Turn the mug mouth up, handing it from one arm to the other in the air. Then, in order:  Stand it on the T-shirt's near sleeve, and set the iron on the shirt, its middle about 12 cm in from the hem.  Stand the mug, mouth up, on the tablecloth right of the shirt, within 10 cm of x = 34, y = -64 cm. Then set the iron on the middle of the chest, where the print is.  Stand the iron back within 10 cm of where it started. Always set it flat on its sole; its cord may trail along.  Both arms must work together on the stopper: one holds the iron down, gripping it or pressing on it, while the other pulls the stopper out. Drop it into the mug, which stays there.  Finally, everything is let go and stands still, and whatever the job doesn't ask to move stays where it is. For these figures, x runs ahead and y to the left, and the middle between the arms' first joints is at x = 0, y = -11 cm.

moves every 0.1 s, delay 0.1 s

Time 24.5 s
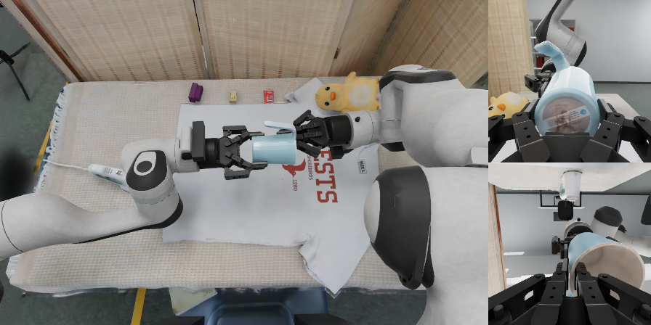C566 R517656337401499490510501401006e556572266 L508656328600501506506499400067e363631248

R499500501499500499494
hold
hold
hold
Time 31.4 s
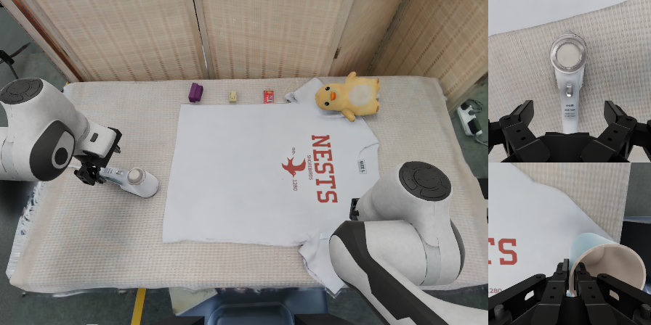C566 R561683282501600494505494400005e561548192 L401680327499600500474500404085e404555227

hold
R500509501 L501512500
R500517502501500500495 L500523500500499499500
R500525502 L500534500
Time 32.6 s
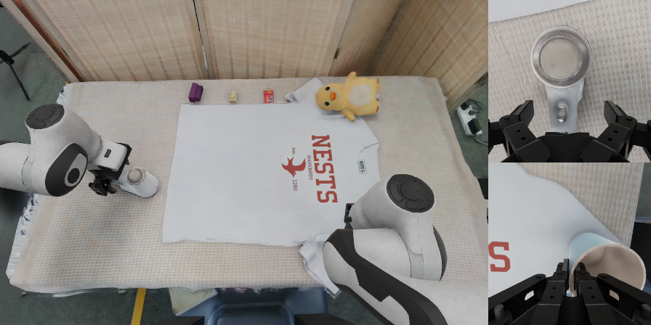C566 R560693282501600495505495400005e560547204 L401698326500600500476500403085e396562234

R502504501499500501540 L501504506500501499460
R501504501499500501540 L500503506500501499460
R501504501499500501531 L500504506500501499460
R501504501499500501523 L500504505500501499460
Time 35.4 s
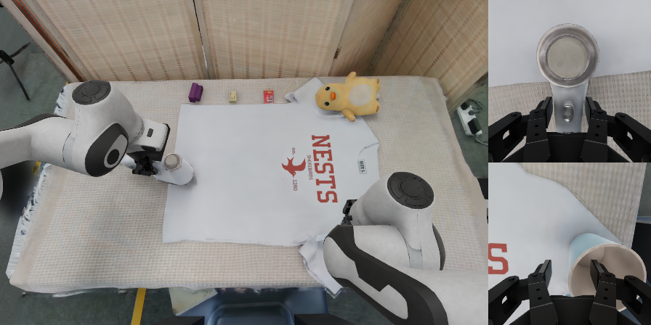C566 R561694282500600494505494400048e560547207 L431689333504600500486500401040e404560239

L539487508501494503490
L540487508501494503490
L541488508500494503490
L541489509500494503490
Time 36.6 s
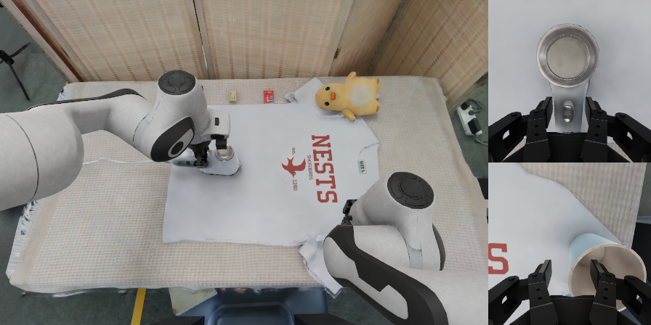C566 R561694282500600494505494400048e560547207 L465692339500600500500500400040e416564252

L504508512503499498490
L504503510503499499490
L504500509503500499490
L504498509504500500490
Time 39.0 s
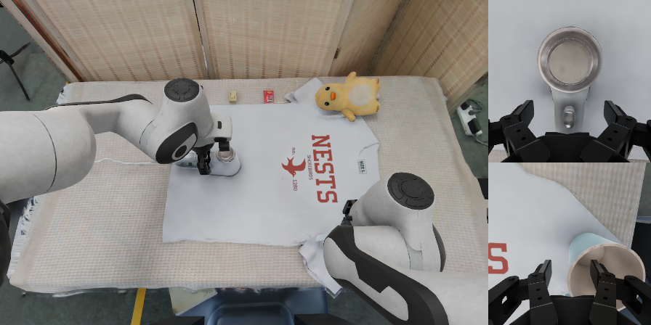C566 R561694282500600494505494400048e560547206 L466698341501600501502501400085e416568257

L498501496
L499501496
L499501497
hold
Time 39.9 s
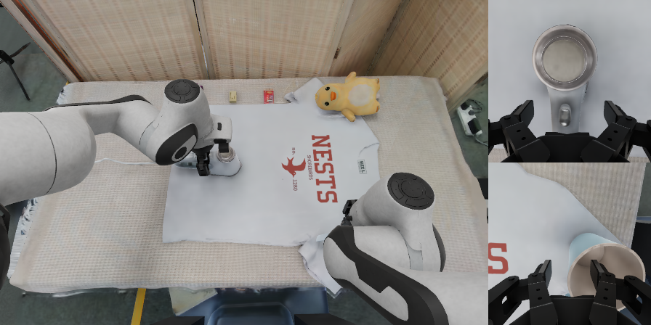C566 R561694282500600494505494400046e560547206 L465698340500600501502501400085e416567256

R500500500500501500460
R500500500500501500465
R500500500500500500474
R500500500500500500483
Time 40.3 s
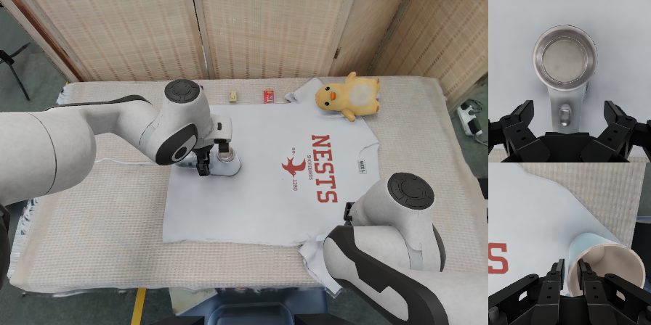C566 R561694282500600494505494400008e560547206 L466698340500600501502501400085e416567256

R500500500500500500492
R500500500500500500495
R500500500500500500495
R500500500500500500495
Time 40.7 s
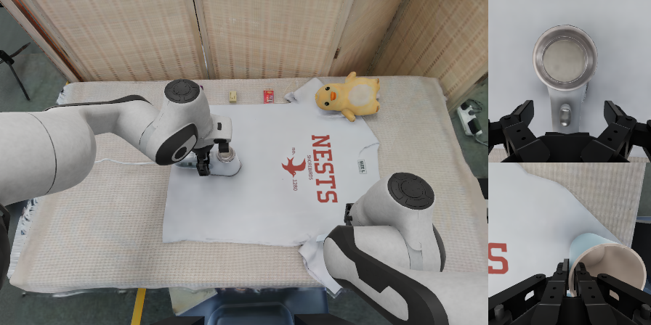C566 R561694282500600494505494400005e560547206 L465698340500600501502501400085e416567256

hold
hold
hold
hold
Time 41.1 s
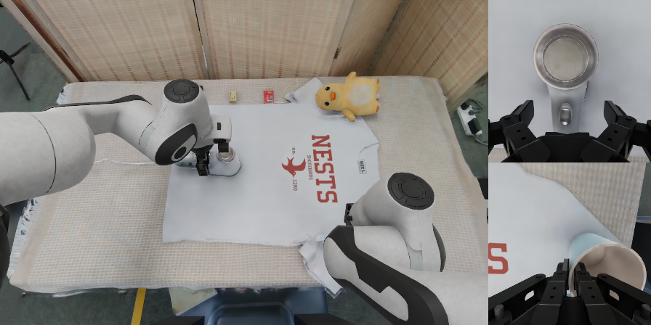C566 R561694282500600494505494400005e560547206 L465698340500600501502501400085e416567256

R501483500
R503466501
R514464505
R525466510
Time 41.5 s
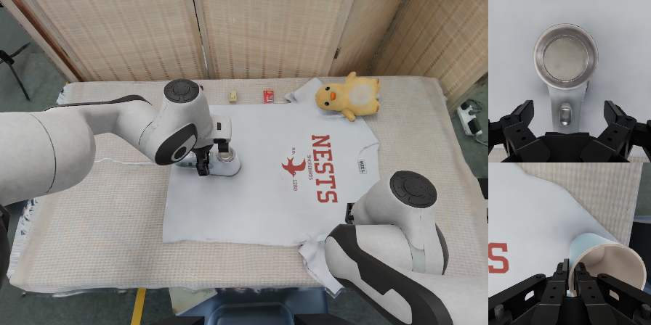C566 R561690282499600494504494400005e561547203 L465698340500600501502501400085e416567256

R536477513
R544487513
R549495513498498498495
R551499515497498497495
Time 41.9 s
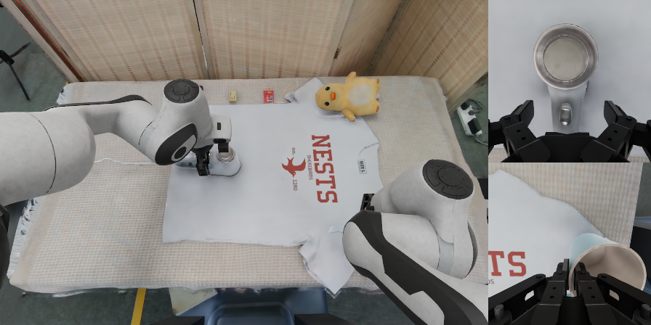C566 R569684286498600497503497400005e561548198 L465698340500600501502501400085e416567256

R551502516496497497495
R551503518495497497495
R552504519495497497495
R553504519495497497495
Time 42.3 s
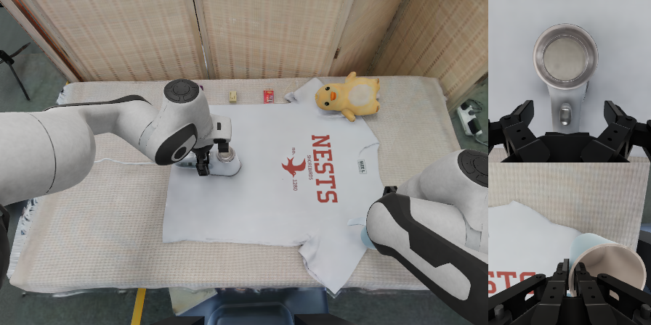C566 R582683291498600498502498400005e563547203 L465698340500600501502501400085e416567256

R553505518496497498495
R552505518496497498495
R551504519496497499495
R549504520496497499495
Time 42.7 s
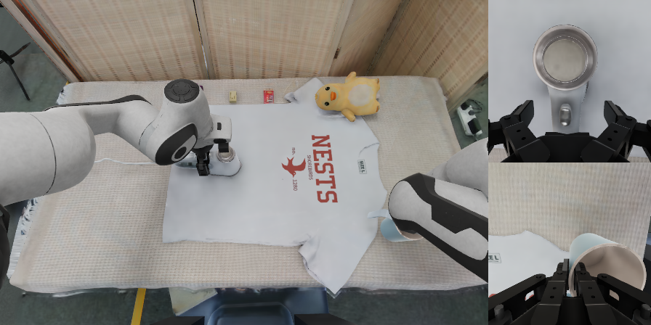C566 R598684296499600497503497400005e565548213 L465698340500600501502501400085e416567256

R549504521496498500495
R548504521496498500495
R549505520496498500495
R547505520496498500495
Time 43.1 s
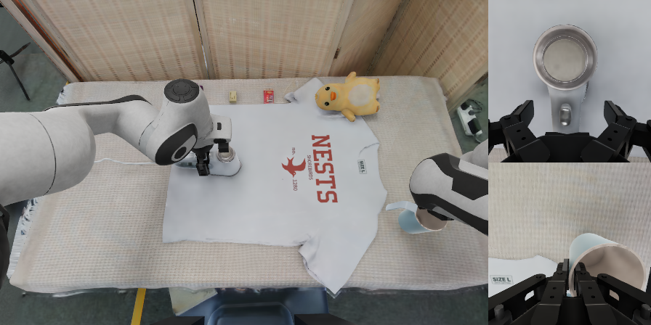C566 R609684301500600497503497400005e566549221 L465698340500600501502501400085e416567256

R535505515496498500495
R527513514497498499495
R519518513498498499495
R515520512498498499495
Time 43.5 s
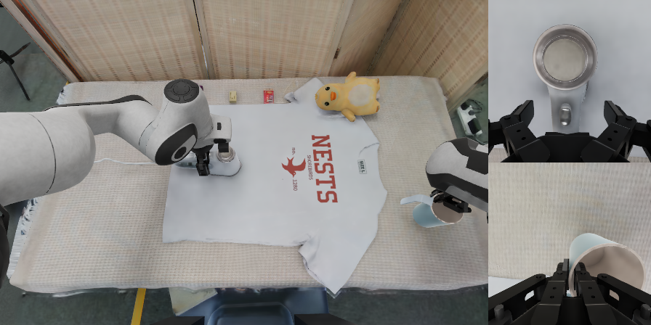C566 R620685305500600497503497400005e568551230 L465698340500600501502501400085e416567256

R512520511
R510519509
R507517508
R505516508
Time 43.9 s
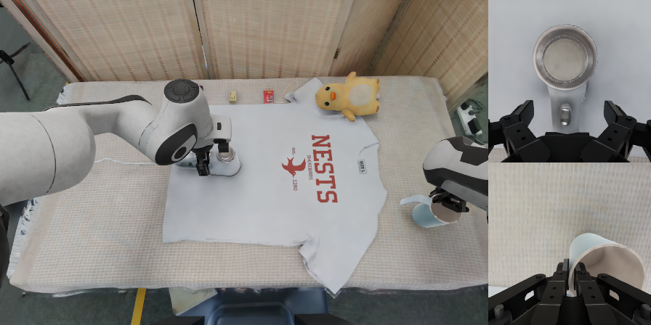C566 R621690306500600495503495400005e569553235 L465698340500600501502501400085e416567256

R505513508
R504512508
R504511508
R504510508
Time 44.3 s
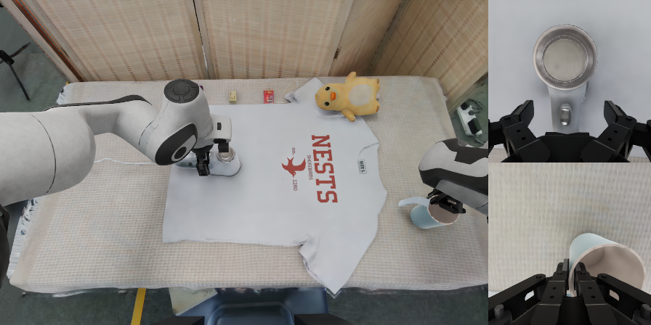C566 R622693306500600495503495400005e569554237 L465698340500600501502501400084e416567256

R503508506499498500495
R501507504
R501505505499498500540
R501504505499498500540
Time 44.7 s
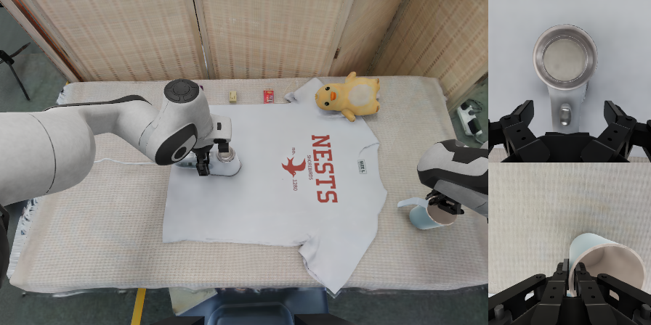C566 R621694305500600495503495400006e569554238 L465698340500600501502501400084e416567256

R502503506499498500540
R502503506499498500532
R502503506499498500523
R502504505499498500514
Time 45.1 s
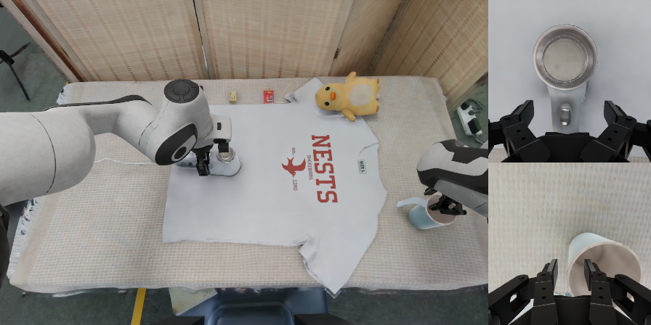C566 R622694306500600495503495400042e569554239 L465698340500600501502501400084e416567256

R501504504499498500506
R501504503
R501503502
hold
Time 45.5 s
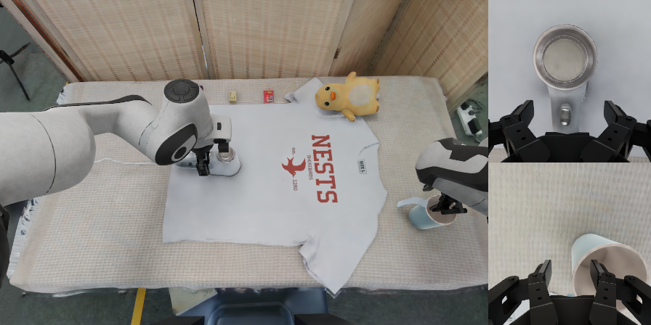C566 R622695307501600494505494400048e569555240 L465698340500600501502501400084e416567256

hold
R499498499
R499498499
R498498499
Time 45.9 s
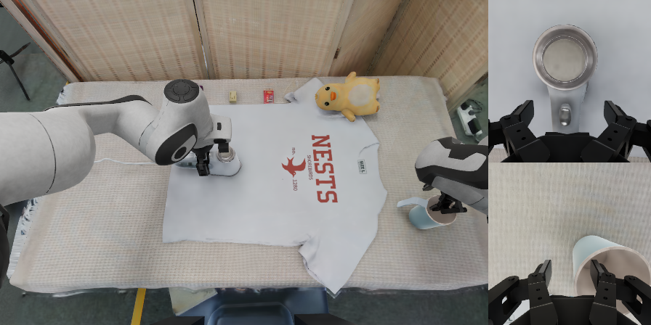C566 R622695307501600494505494400048e569555241 L465698340500600501502501400084e416567256

R498498499
R498498499
R498498499
R499498499
R499498499
R499498499
R499498499
R499498499
R499498499
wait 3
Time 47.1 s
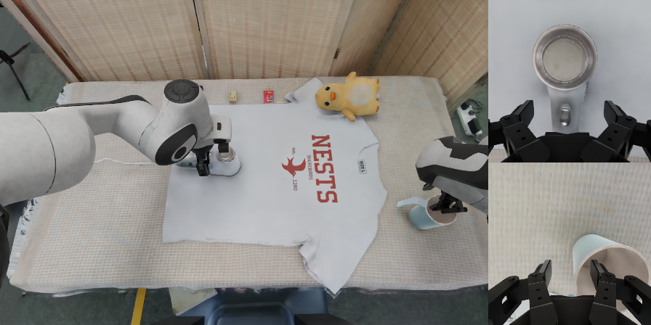C566 R622695307500600494505494400048e569555240 L465698340500600501502501400084e416567256

R500501498
R500501498
R500491498 L500500501500500500460
R500482499 L500500501500500500460
R500472499 L500500501500500500460
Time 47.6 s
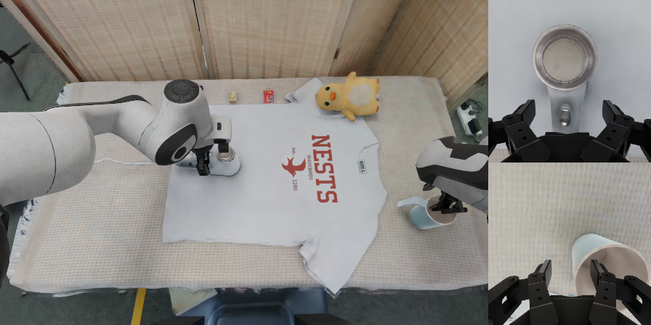C566 R622694307500600494505494400048e569555239 L465698340500600501502501400076e416567256

R501466499 L500500501500500500460
R502463499 L500500501500500500460
R503463499 L500500501500500500460
R503464499 L500501499499501500460
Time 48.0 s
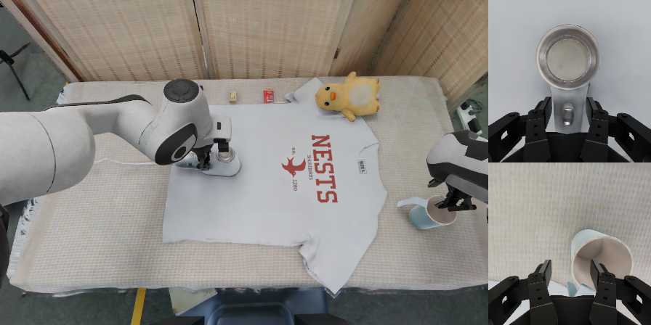C566 R621686307498600495506495400048e569552233 L465698340501600501502501400042e416567256

R503465500 L500501499499501500460
R504475500 L500501499499501500460
R504485501498501498500 L500501499499501500460
R505494500498501497500 L501486499
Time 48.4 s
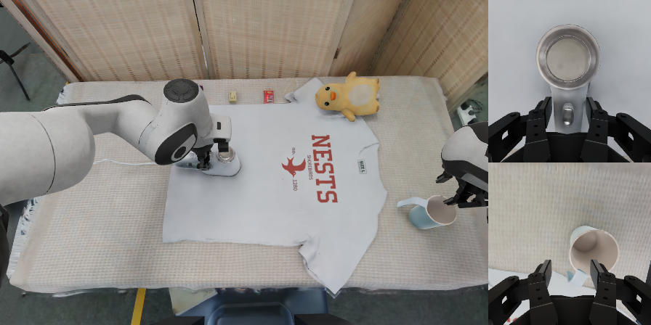C566 R620676307498600496506496400048e568550226 L465698340501600501502501400041e416567256

R506499500498501497500 L501471499
R506500501497501497500 L501465500
R506500501497501497500 L509461502
R505500502498501498500 L515459503503499502490
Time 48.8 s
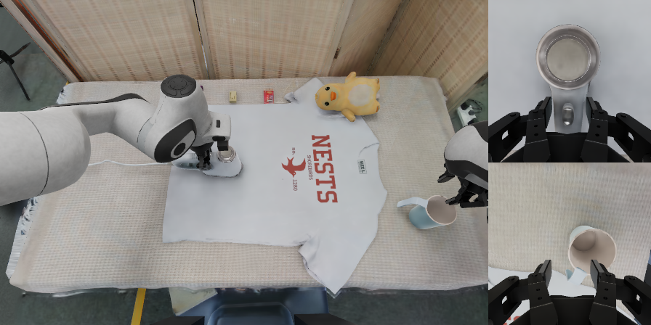C566 R621676306498600495506495400048e568550225 L467695339503600498501498400041e415567255

R504501503 L527466501503499503490
R503501503 L536474499503500504490
R502502502 L542481498502499504490
R501502502 L546485498502498504490
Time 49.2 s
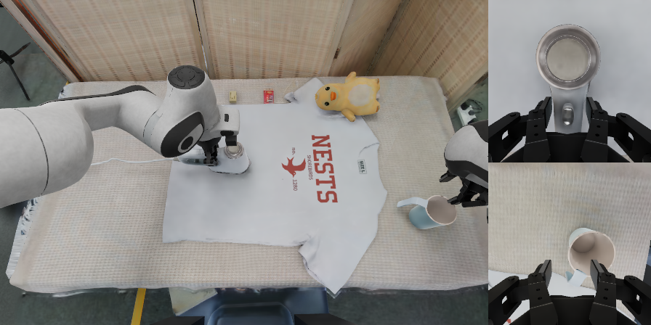C566 R622675307500600494505494400048e568550225 L475689339503600498499498400041e418565254

R500502501 L548486500502497503490
L548488503502497502490
L547491506503497502490e528505508
L546493508503497502490e528507510
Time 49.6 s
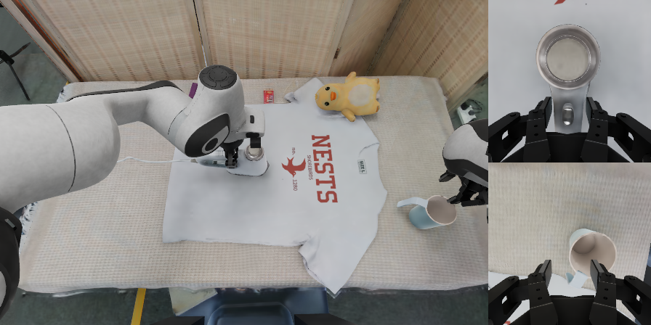C566 R622676307500600494505494400048e568550226 L490688336503600498498498400041e424566256

L546493508502497502490
L547492507502497502490
L547491507502496502490
L548491508503496502490
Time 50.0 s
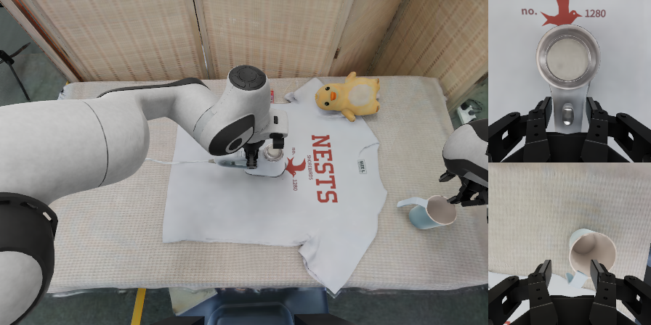C566 R622676307500600494505494400048e568550226 L502688336503600498498498400041e429569260

L548492509503497502490
L548492509503497503490
L548492509503497502490
L549492509504497502490
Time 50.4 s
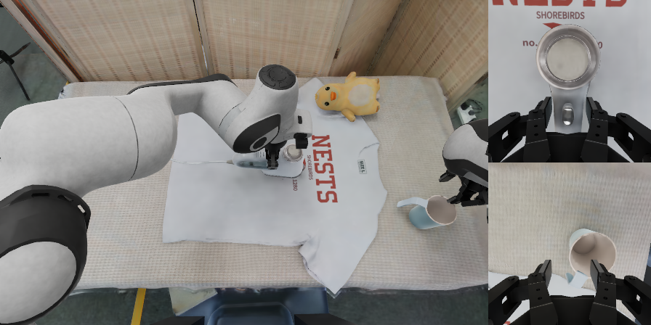C566 R622676307500600494505494400048e568550226 L517688335502600497499497400041e436573264

L549492510504497502490e535514506
L549491509504497502490
L550490509504497502490
L551489508503497502490
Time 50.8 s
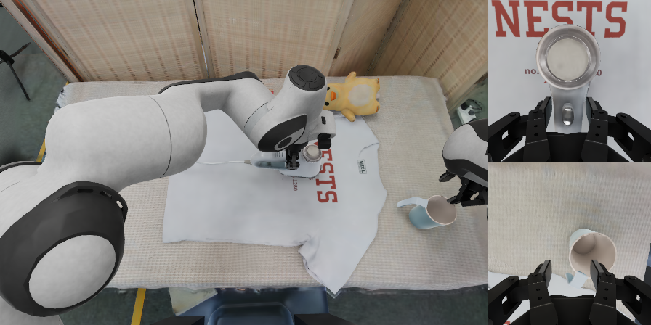C566 R622676307500600494505494400048e568550226 L529689335502600497499497400041e443577267

L549490508503497502490
L547493509504497502490
L538504516506497500490
L529511522508497499490
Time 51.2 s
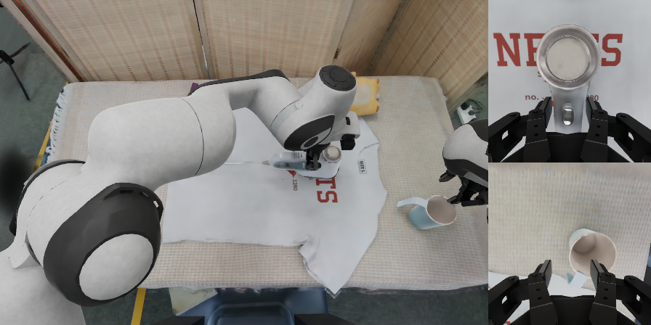C566 R622676307500600494505494400048e568550226 L542689334502600497498497400041e451583269

L519511523508497499490
L513509521507497499490
L511505517507497499490
L511500514506497499490
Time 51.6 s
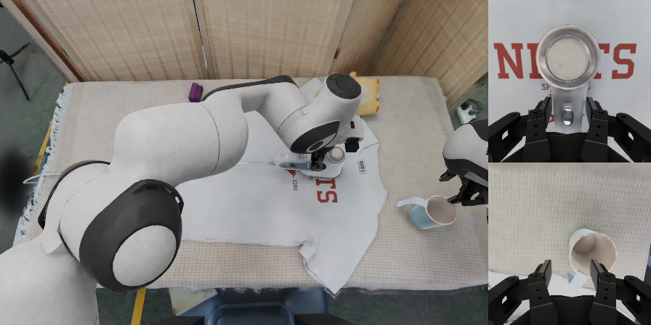C566 R622675307500600494505494400048e568550226 L545696337502600499499499400041e454588271

L511497512506497499490
L510496511506497500490
L510499510506497500490
L510501510506498500490
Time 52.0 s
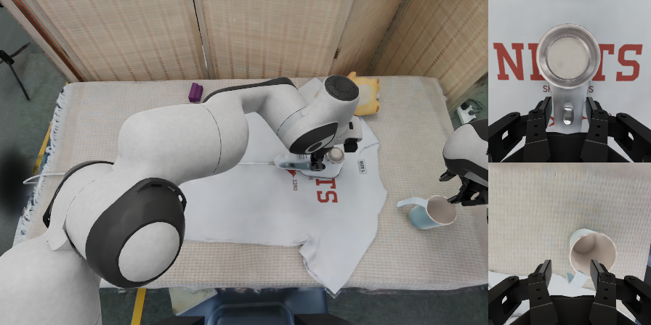C566 R622675307500600494505494400048e568550226 L545698338502600499499499400041e455589272

L509502510506498500490
L508502507504498500490
L506502504503497500490
L505502501502497501490
L503502499501497502490
L503502498501498502490
L503502498501498502540
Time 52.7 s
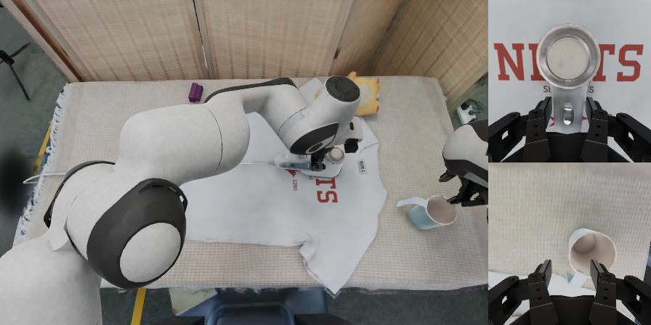C566 R622676307500600494505494400048e568550226 L545698338502600500499500400041e455590272

L503502498501498502540
L503502498501498502540
L503501499501497502536
L503498501501498501527
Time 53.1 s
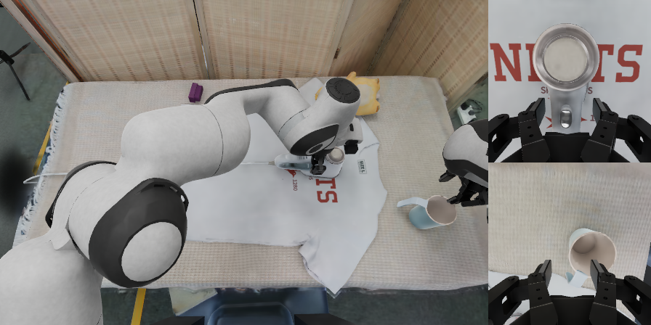C566 R622676307500600494505494400048e568550226 L546700337501600499500499400067e456590272

L502496503501498501518
L501496504501499501509e505496496
L499497503
L498498501
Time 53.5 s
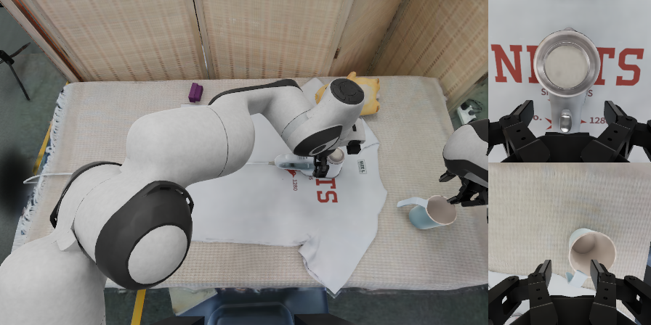C566 R622676307500600494505494400048e568550226 L547699338500600500502500400085e457590272

L498497499
L498497499
L497497499
L497497499
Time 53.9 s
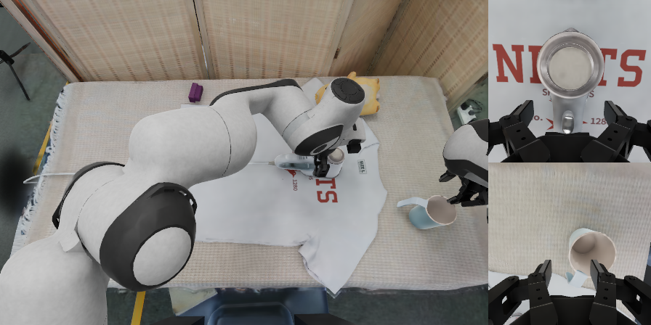C566 R622676307500600494505494400048e568550226 L547699338500600500502500400085e458590272

L498498498
L498499498
L498500497
L498501497
